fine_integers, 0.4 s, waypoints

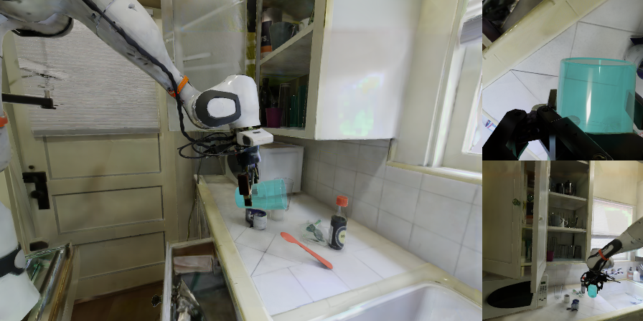R 574 -131 159, 11 -5 -99, 78 63 6, 71. Camera 235 -569 386, 55 81 -19, 83 -56 1
57389,-13108,15869,13104,27266,81,7089

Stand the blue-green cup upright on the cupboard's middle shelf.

58256,-8009,35022,9390,24266,-1028,3049
